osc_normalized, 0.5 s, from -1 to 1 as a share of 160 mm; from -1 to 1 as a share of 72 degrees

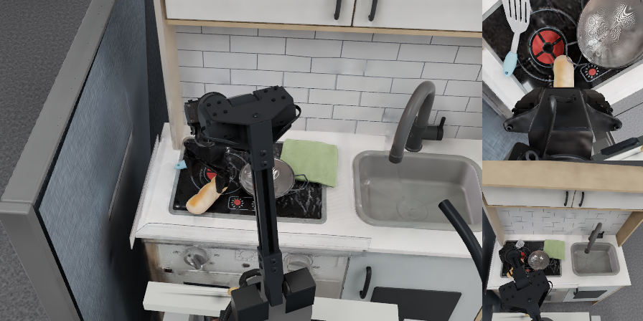R 270 133 122, 2 1 -100, -52 -85 -2, 56. Camera -405 -10 900, 68 9 -73, 12 -99 -1

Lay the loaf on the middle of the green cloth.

[-0.006, -0.001, -0.081, 0.000, 0.000, 0.000, -1.00]
